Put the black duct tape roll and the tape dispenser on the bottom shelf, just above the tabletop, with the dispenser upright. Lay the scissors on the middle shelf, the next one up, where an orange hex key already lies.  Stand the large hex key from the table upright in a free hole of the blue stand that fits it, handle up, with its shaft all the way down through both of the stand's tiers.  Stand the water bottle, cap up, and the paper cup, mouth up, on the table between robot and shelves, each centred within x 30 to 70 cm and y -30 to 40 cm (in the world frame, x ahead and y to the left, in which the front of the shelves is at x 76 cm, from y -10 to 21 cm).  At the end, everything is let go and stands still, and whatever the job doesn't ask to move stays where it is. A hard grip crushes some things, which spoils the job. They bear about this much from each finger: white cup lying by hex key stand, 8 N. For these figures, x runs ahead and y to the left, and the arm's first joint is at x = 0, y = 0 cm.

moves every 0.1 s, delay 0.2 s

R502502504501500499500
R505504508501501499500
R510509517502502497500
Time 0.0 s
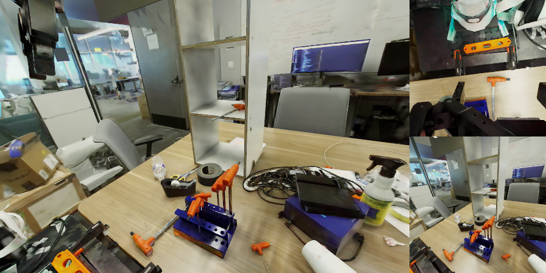C526 R438504317488595473422508562082e391446232

R515514524503503496500
R520518532504505494500
R523521536505506493500
R522519532504505493500
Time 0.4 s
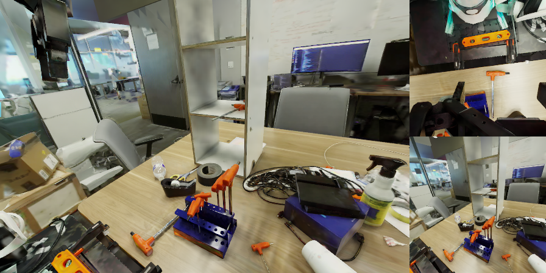C526 R441507323490597477423507563082e392445234

R523519532504506493473
R524519533504506493473
R526520535504506492476
R522515527503505493485
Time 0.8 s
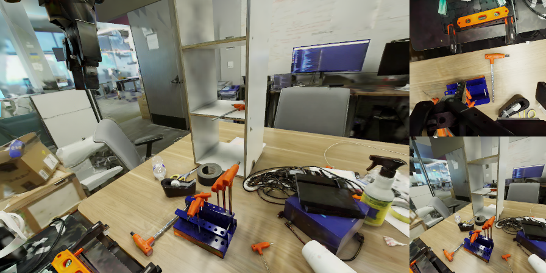C526 R446513333495598483426508567070e394442239

R523516527503505493494
R524517530503506492500
R527519534504506491500
R522515526503505493500
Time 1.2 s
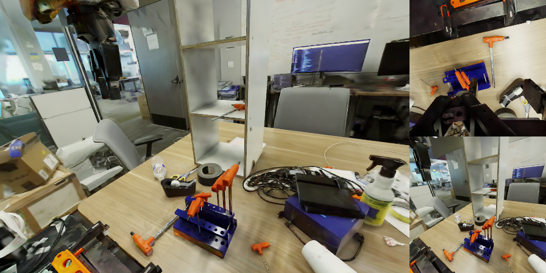C526 R452518343499599488429508570054e397440245

R523516527503505493500
R525517530503505493500
R527518535504506491500
R522515528503505493500
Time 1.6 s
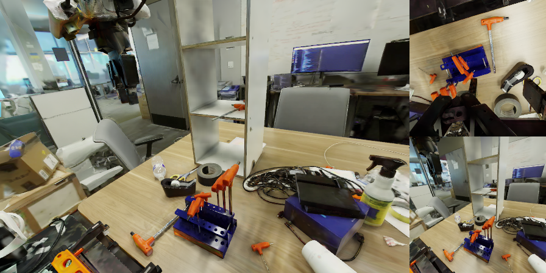C526 R457523352505600492433509573054e400438251

R522517529503505493500
R524518530504505493500
R527520535505506492500
R521516526503505494500
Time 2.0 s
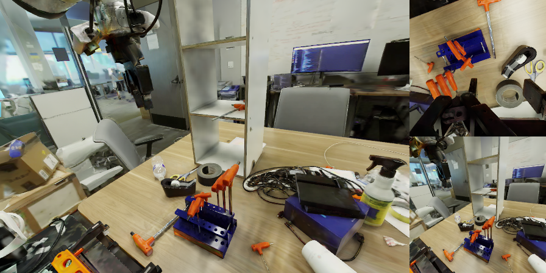C526 R463529360510599497436509576054e403436257

R520520526503505494500
R521523528504505493500
R523527532505506492500
R522533531505506492500
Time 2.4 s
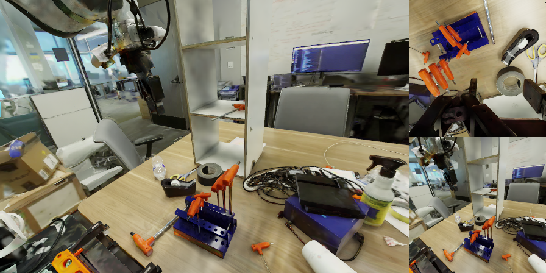C526 R468535368516599501440509580054e407435264

R521538529505506492500
R520541527505506492500
R514530519503504495500
R512531517504504495500
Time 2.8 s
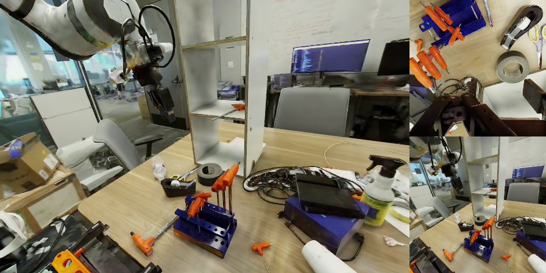C526 R473545377524597505445509583054e413435272

R513532518504504494500
R514537520505505493500
R510532515504504495500
R510535516505504496500
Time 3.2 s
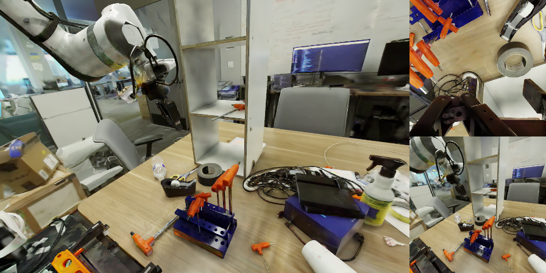C526 R477555382530595507448509585054e420436280

R512536518505504495500
R514539521506505494500
R512531519505504496500
R513533522505504496500
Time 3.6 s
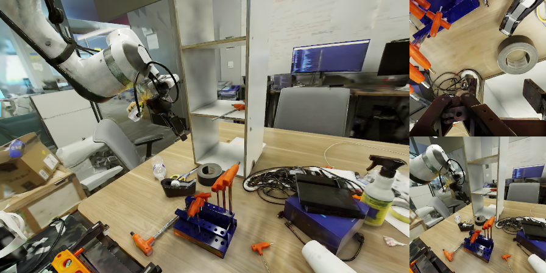C526 R479566385535593510452509587054e427438287

R515535524506504495500
R516539526507505494500
R512533523505504496500
R511535524505504496500
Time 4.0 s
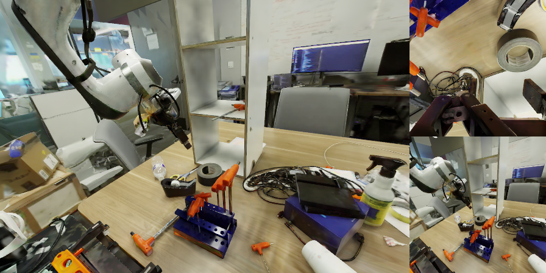C526 R482578389541590513456507590054e436443296

R513536526506504495500
R514540528507504494500
R512532523505503495500
R511532522505503496500
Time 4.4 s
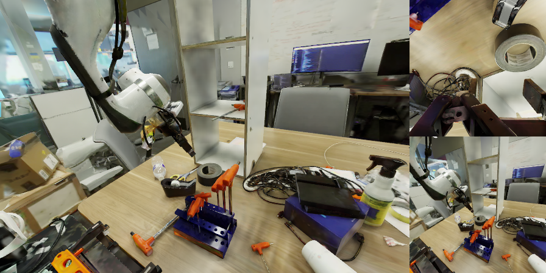C526 R484588394545588516460505591054e442449304

R512528522505503495500
R513525521505503494500
R512521518504503495500
R511518516503502495500
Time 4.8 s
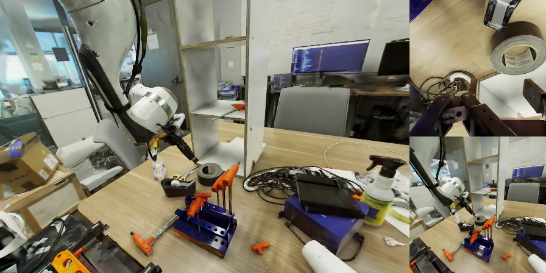C526 R486597398548586518462502593054e446455311

R510515514503502495500
R509512513502502496500
R509510511502502496500
R508508511502501496500
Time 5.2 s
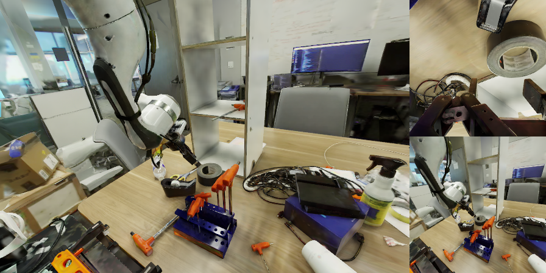C526 R487602400550585518464501593054e447459315

R508507510502501496500
R508508509502501496500
R508506508502501496500
R507504507502501497500
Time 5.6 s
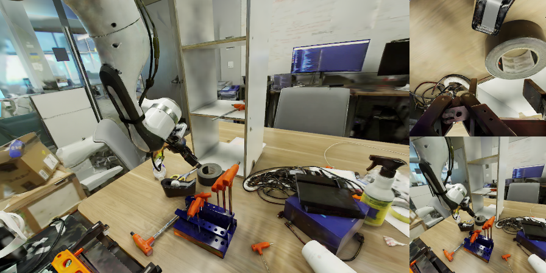C526 R488604402551584519465501594054e448462317

R506501506501500497500
R506499506501500497500
R505498505501500497500
R505498505501500497500
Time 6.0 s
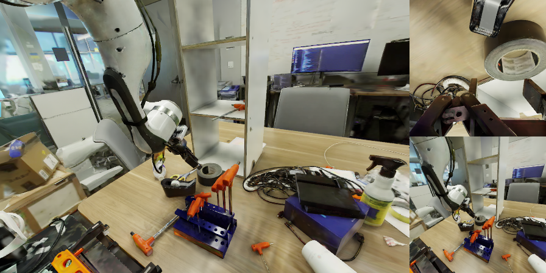C526 R489606403552583519465500594054e448463319

R504499504
R503500503
hold
hold
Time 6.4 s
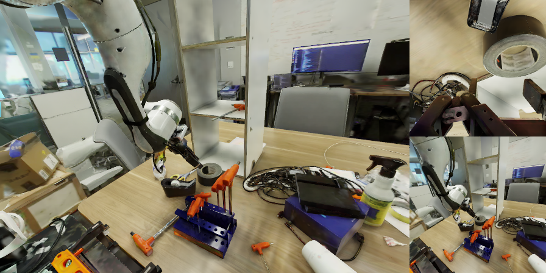C526 R490605404554582520465500594054e448463319

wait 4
R502507501
R505514502
R512527504
R517538507
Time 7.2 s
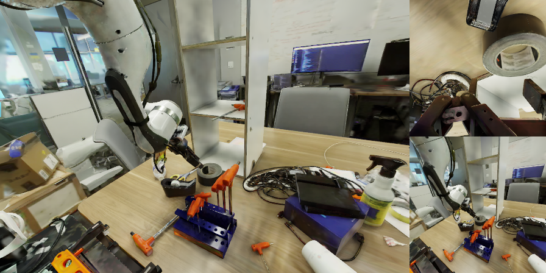C526 R491607404554582520465500594055e449466321

R517539508
R518542511
R518540512
R517536512
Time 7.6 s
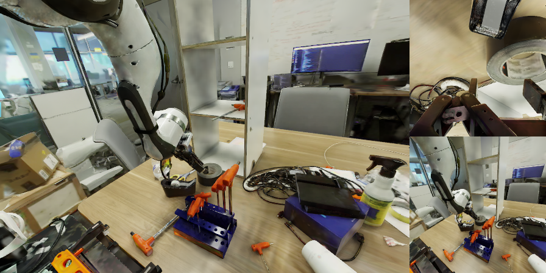C526 R496617405555581519466502594055e452473325

R512526510
R510522510
R509518509
R508516508501499503500
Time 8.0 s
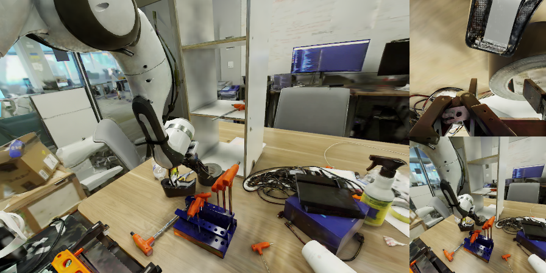C526 R500625406556581518466502594055e454480328

R507515506501499503500
R506514505501499503500
R505512505501499503500
R505511505501499503500
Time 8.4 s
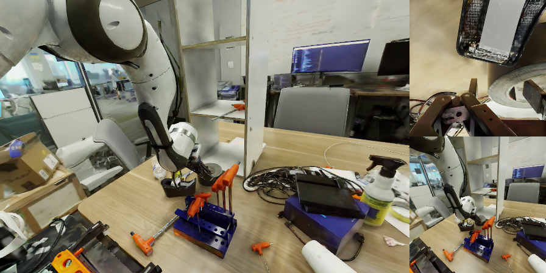C526 R502629408556581518466502594055e456484329

R504511504501499503500
R504509504501499504500
R502508503501499504500
R502506502501499504500
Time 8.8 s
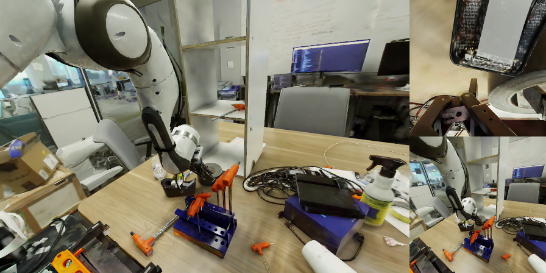C526 R504631409557580518466502594055e456487330

R501504502501499503500
R500503502501499503500
R499502501501499503500
R498502501501499503500
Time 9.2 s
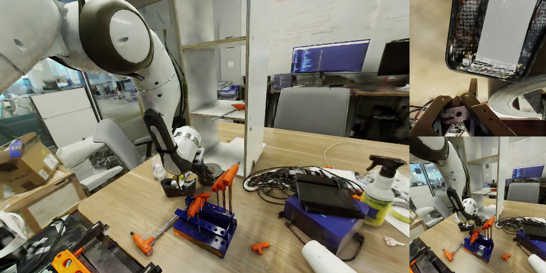C526 R505632409556581519467502594055e457488330

R498502501501499503460
R499502500500499503460
R500501500500499502460
R500501500500499501460
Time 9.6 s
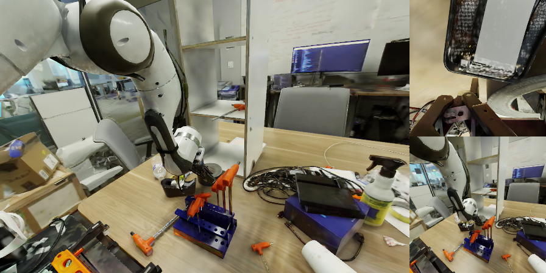C526 R504632409555581519466500594043e457488330

R499500501499499501466
R498500501499499500469
R498500501499499500469
R498500501499500500469
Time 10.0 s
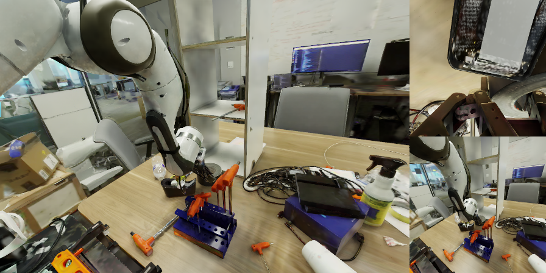C526 R505632409554582520466500594031e458488330

R498500501
hold
hold
hold
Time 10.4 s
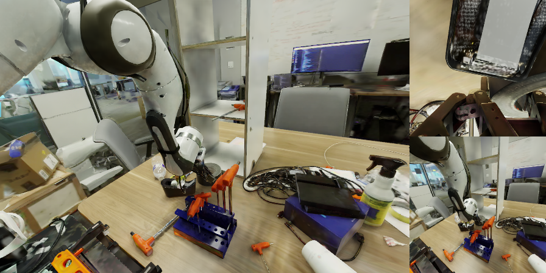C526 R504632410554582520465500594031e458488330

hold
hold
hold
hold
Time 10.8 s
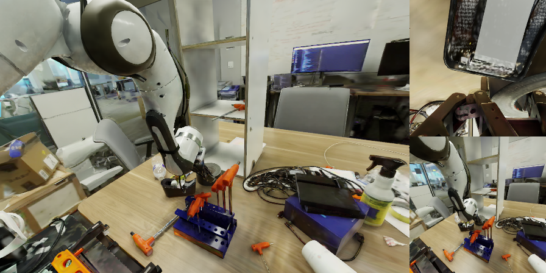C526 R504632410554582520465500594031e458488330

hold
hold
hold
hold
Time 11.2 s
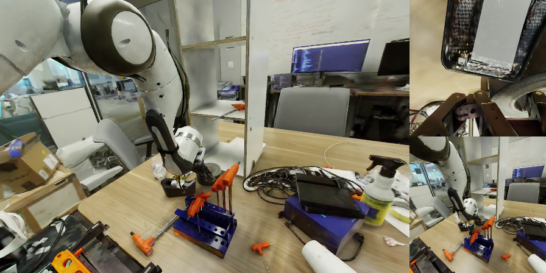C526 R504632410554582519466501594031e458488330

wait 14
R500497499
R500494499
R500485500500499500490
R500477501
R499464504500495501490
R498452508501493501490
R497444516502489502490
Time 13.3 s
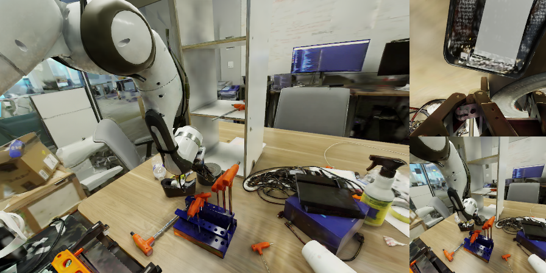C526 R505631410554582518465502594031e458487329

R495441522502486503490
R497448534503483503490
R498459540503481503490
R500476546503482503490
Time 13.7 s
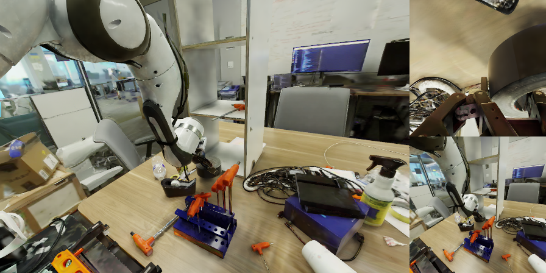C526 R506618416552582525452504588031e458483327

R503490551503483503490
R504498548503486503490
R506508551504488503490
R508513553505489503490
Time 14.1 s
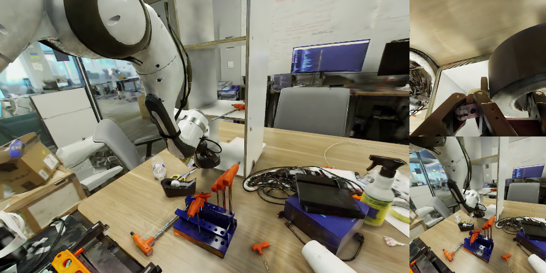C526 R507615425548582530441505580031e459484327

R509513552505491503490
R510513551506492503490
R510510547506493502490
R510507543506494502490
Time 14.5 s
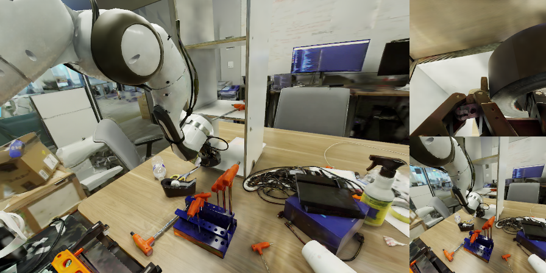C526 R509621435544583533435505575031e462494329

R508503537506495502490
R507500533506497502490
R507498529506498501490
R506497526506498501490
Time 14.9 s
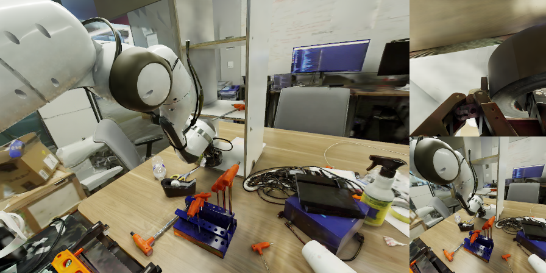C526 R512626442542584535431504573031e464505331

R506496524505498501490
R505494522505498501490
R504495520505499501490
R504498518504499501490
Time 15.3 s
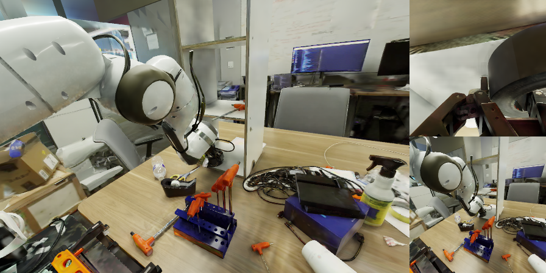C526 R513628445542583536431503572031e464510331

R503499517504499501490
R502498515504499501490
R501497512504500500490
R501496510503500500490
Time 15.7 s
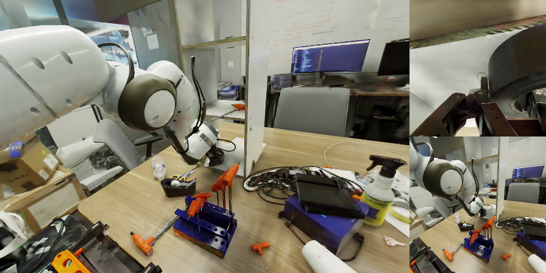C526 R514628447541583537430502572031e464512332

R500496510503499500490
R500496510503499500490
R500496509
R499496507
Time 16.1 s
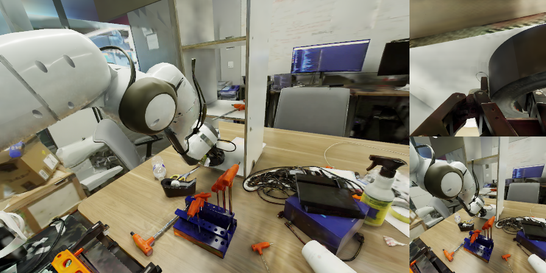C526 R514629448542583538431502572031e464514332

R499496506
R498496504
R499496503
R499496502
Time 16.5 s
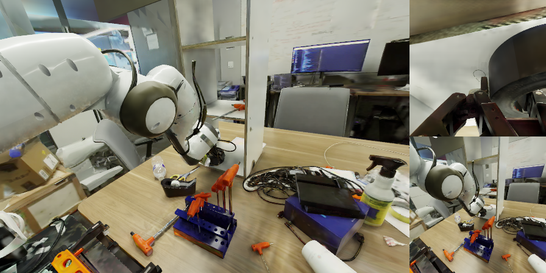C526 R514628450541582539431501572031e464515332

R500496501
R500497500
R500498499
hold
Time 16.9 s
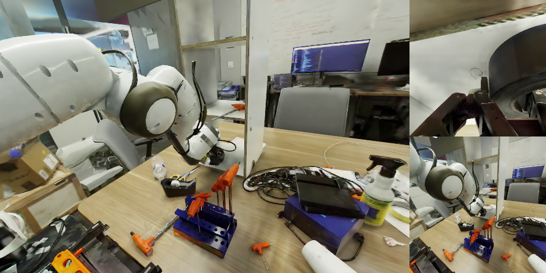C526 R514628450541582540430500571031e464515332

hold
hold
hold
hold
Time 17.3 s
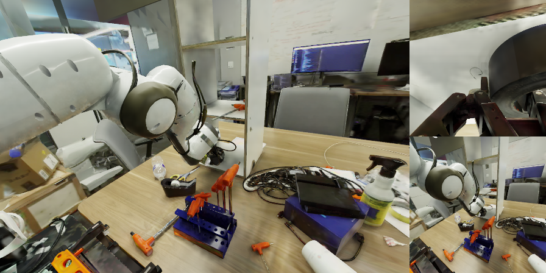C526 R514628450541582540430500571031e464515332

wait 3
R500499499500501500514
hold
hold
R500501498500501501494
R498505496499501501486
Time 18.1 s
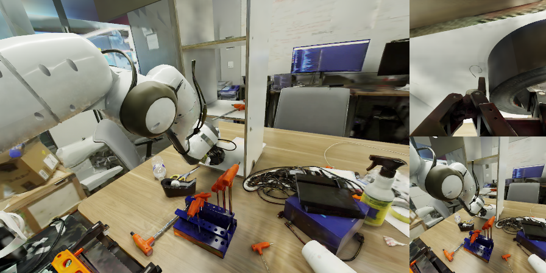C526 R514626451541581541430500571045e464515332

R498507495499501501486
R498507496499500501495
R499505496
R500504497
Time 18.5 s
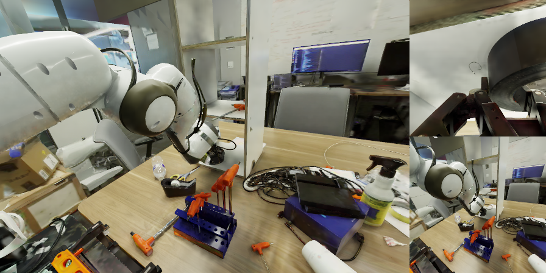C526 R514626451541582541430500571031e464514332

R500504497
R500504497
R500504497
R500504497
R500504497
R500503498499500500521
R500502499499500500521
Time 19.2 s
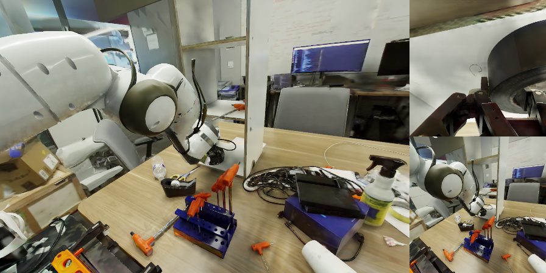C526 R514627450541582540430500571031e464514332

R500501499499500500518
R501497503500500500510
R502495505
R502494506
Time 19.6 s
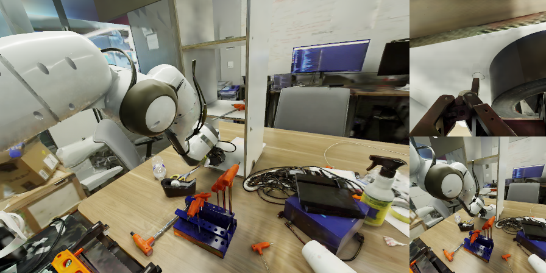C526 R513629448541583539430500571052e464514332

R502494506
R502495506
R501496504
R501499502
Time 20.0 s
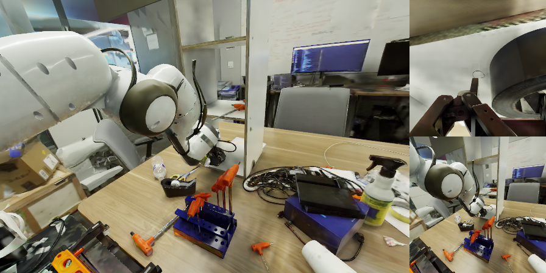C526 R514628449541582540430500572052e464514332

hold
hold
R499500499
R498498499
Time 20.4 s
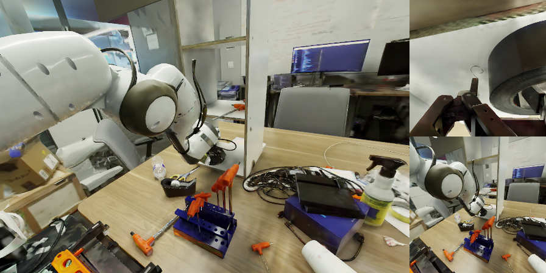C526 R514627450541582540430500571052e464514332

R495493496
R493489493
R487482486
R481477478
R476473468
R472471459501502499500
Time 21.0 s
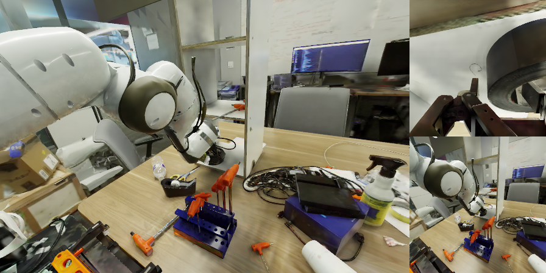C526 R512625449540582540430500571052e464510331

R476476461
R473478457500504500500
R470479454500506500500
R470482456501506500500
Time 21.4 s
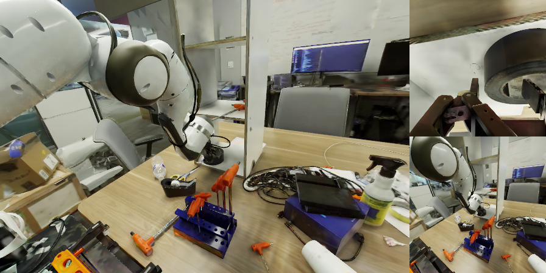C526 R506619443542582540430501572052e461498331

R467482454501508499529
R465483453501511498529
R468484456501511498527
R465485456501514497518
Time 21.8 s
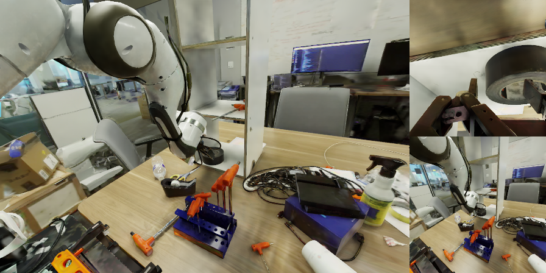C526 R496616433545581537435501576067e456485330

R464485456502516496510
R469486460502516496500
R466486461503517495500
R464486462503518495500
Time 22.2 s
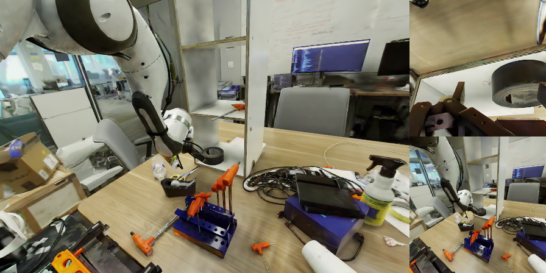C526 R488614425551580531445503584082e449478330

R468488465503517496500
R465489464503518496500
R465488463504520496500
R469489466504518497500
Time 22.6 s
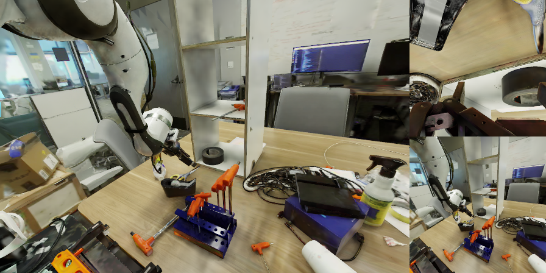C526 R478613417560577523459504591082e442472329

R467489466504519496500
R467488466504519496500
R471489469504517496500
R473489472505515496500
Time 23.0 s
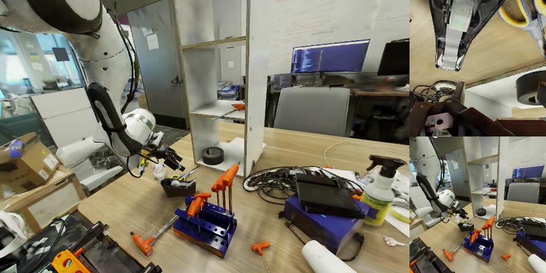C526 R468612409566574513476505597082e436470330

R477490476505514497500
R482491478504513497500
R486491482504510498500
R489492485504509498500
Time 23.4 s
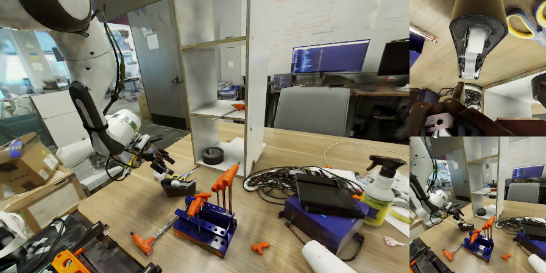C526 R460611402569572504489504599082e431468330

R491492487504508498500
R492492488504507498500
R492492489504506498500
R492493490504506498500
